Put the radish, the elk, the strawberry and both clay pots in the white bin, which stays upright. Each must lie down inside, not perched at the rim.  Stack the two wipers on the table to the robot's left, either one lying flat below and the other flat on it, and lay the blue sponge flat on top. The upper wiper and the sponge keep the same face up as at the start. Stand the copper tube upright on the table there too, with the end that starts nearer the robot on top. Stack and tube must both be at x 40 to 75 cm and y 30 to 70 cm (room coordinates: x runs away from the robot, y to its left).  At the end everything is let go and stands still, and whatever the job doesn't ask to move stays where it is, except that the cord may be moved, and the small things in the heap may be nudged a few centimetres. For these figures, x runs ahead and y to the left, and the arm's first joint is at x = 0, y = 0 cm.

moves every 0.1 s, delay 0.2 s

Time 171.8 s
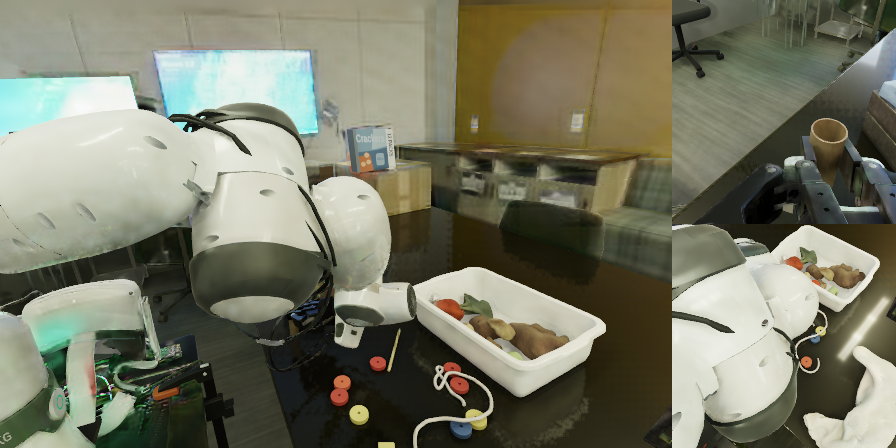C517 R460623446419533548551500586024e477520331

R501500502
hold
R500500501499500499540
R500500501499500499540
R500500500500500499539
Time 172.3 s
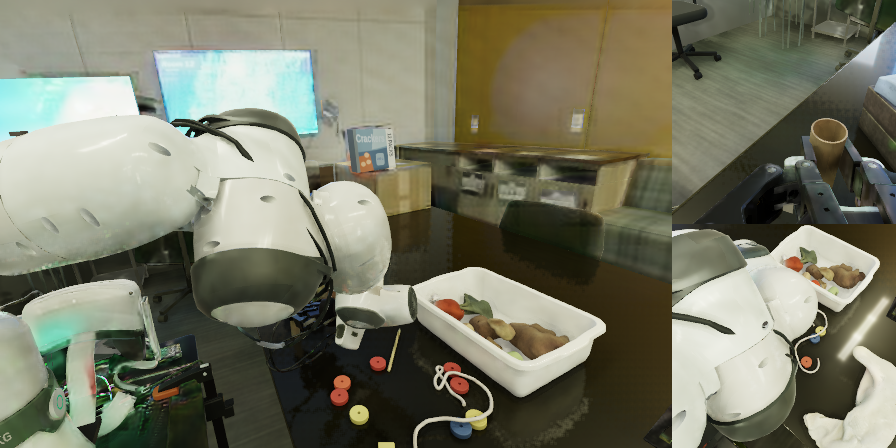C517 R461624446419533549552500585024e477521332

R500499499500500500530
R500499498500500500522
R500499498500500500513
R500499498
R500499498
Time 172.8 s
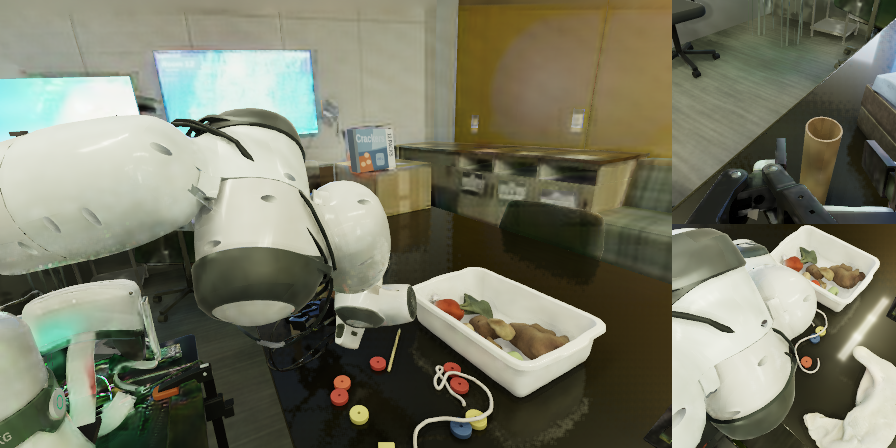C517 R461624447420534549553500585060e477521332

R500499498
R500499498
R500499498
R500499498
R500499498
R499499498
R499499498
R498499498
R498499499
R498499499
R499499499
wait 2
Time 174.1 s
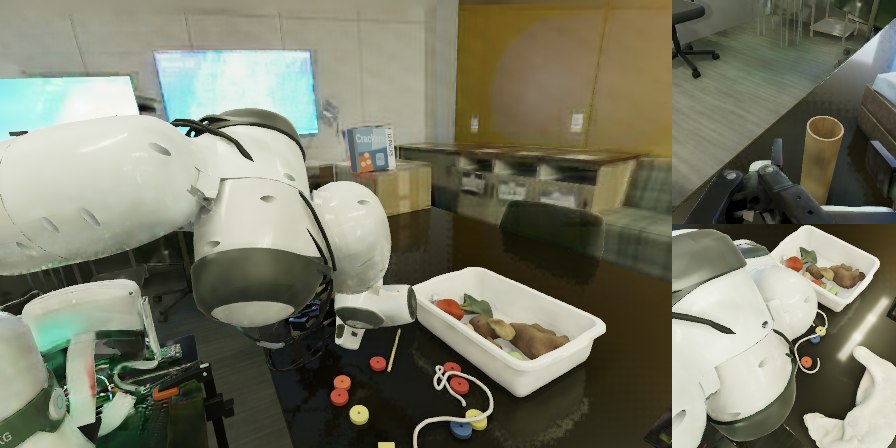C517 R461624447420534549553501585064e477521332

hold
R510495494
R519491488
R529485481
R535479477
R531481480
R528476483
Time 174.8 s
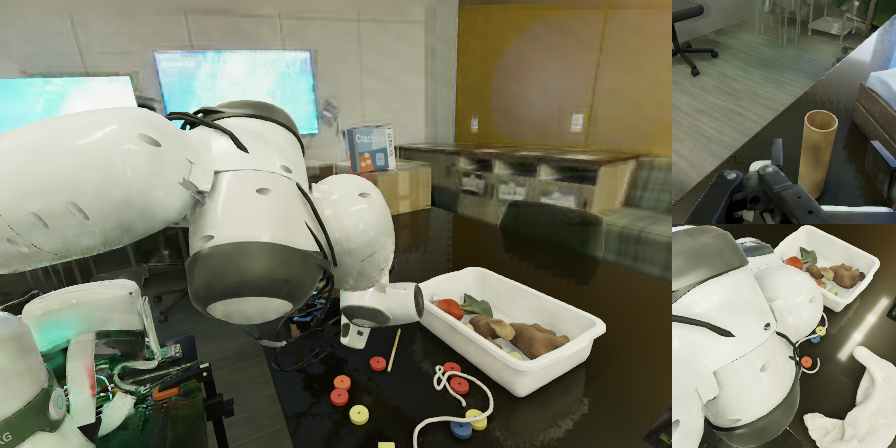C517 R466622444421534550553500585064e477519330

R523472487
R518469491
R515467494
R511471497
R507475498
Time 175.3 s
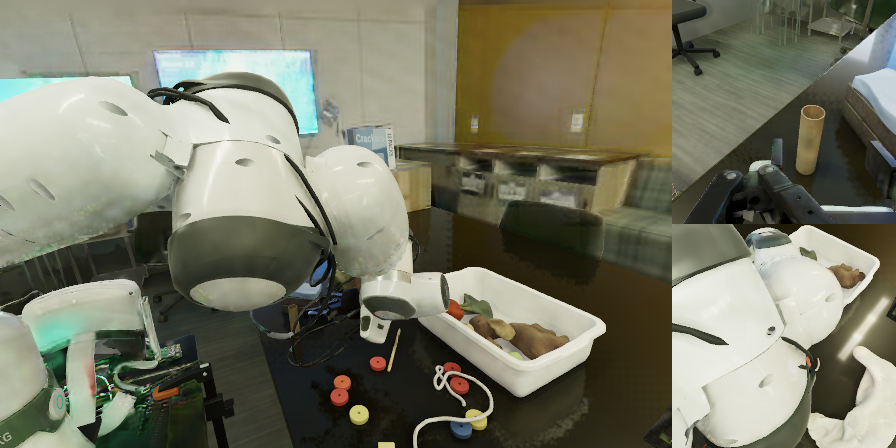C517 R475614437421535550553500585064e477513326

R503484499
R500490500
R498494501
R498495501
R499495501
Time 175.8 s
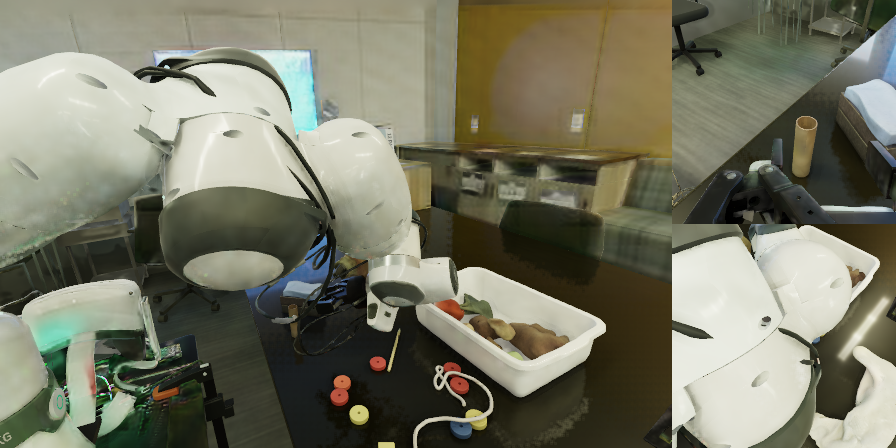C517 R478607436421536549553500585064e476509325

R500496501
R501497501
R501498501
R501499502
R501500502
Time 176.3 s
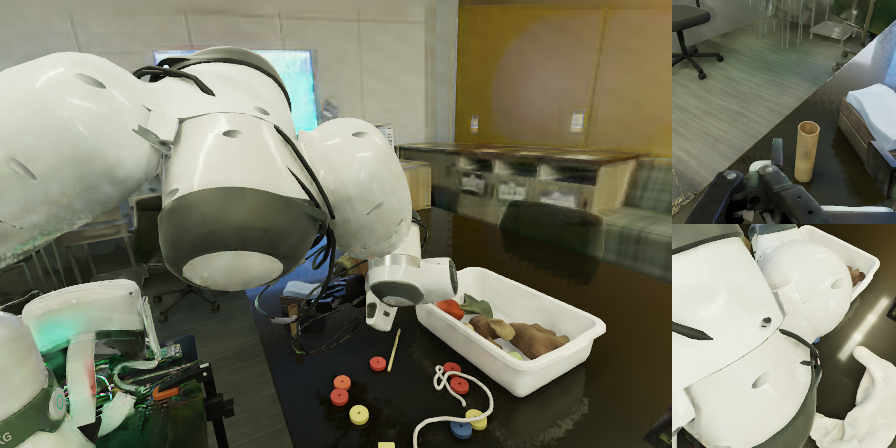C517 R478606436420534549552501585064e476508325

R501501502
R501501501
R501501501
R501501501
R501501501
R501501501
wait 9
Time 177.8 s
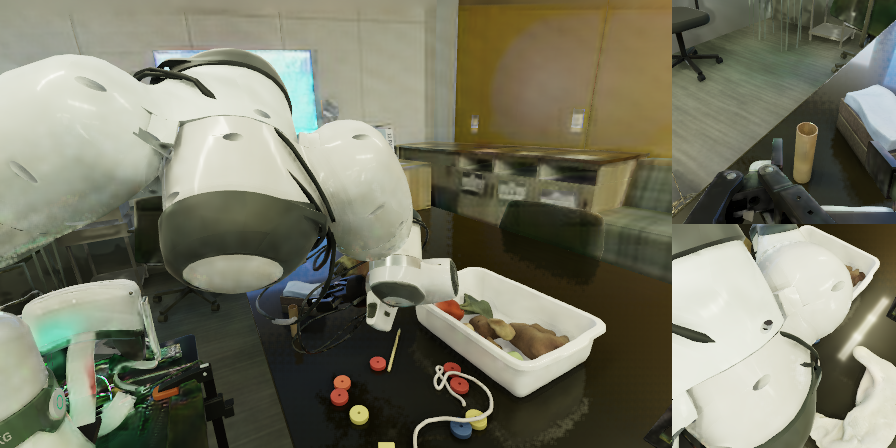C517 R478605436420534550553501585064e476509325

hold
hold
hold
hold
hold
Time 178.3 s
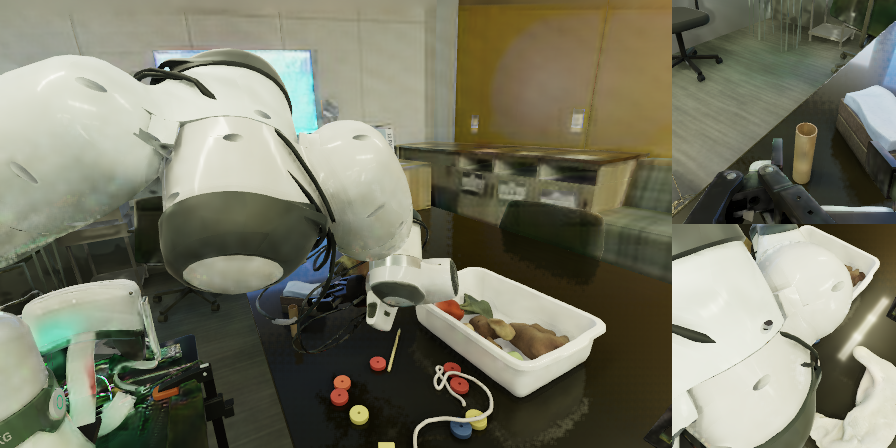C517 R478605436420533550553500585064e476509325

hold
hold
hold
hold
hold
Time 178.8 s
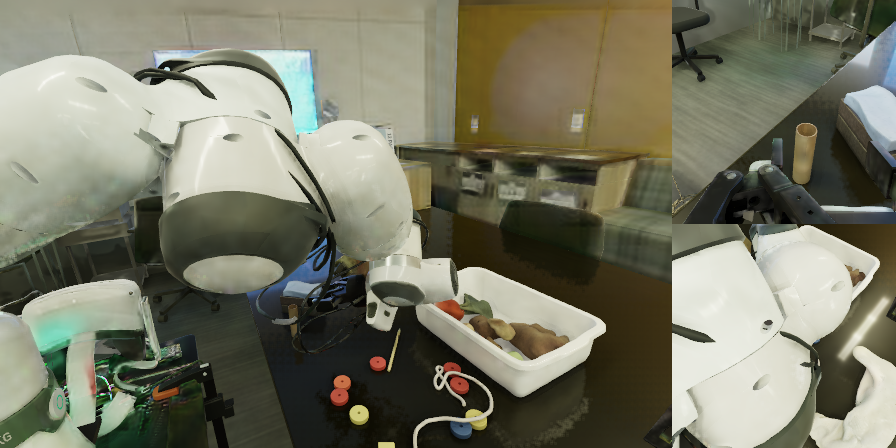C517 R478605436420533549553500585064e476509325

done
